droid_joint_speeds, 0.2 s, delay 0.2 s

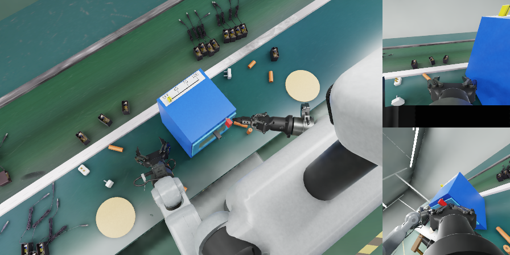R joints -122 61 34 127 54 -6 -30, 264 -78 226, 70 70 -17, 41 -59 -69, 0. L joints 89 -76 -30 -116 -6 34 4, 405 204 85, 79 -14 -60, -18 -98 0, 89. Camera 89 247 1242, 22 -18 -96, -58 -81 1

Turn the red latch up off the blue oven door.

[0.05, 0.10, -0.19, 0.04, -0.17, 0.02, 0.15, 1.00, 0.00, 0.00, 0.00, 0.00, 0.00, 0.00, 0.00, 0.00]
